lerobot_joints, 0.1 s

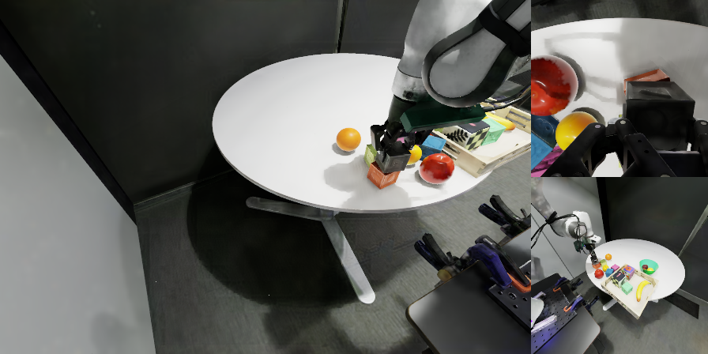R joints 4 15 5 -143 -5 158 33, 462 77 90, -1 -1 -100, 34 94 -1, 48. Camera 151 536 529, 65 -25 -71, -43 -90 -8
{"j1.pos": 4.3, "j2.pos": 15.5, "j3.pos": 4.6, "j4.pos": -143.1, "j5.pos": -4.6, "j6.pos": 158.0, "j7.pos": 32.8, "grip.pos": 55}

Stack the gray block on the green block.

{"j1.pos": 3.5, "j2.pos": 10.1, "j3.pos": 5.0, "j4.pos": -144.1, "j5.pos": -2.6, "j6.pos": 154.2, "j7.pos": 31.9, "grip.pos": 9}
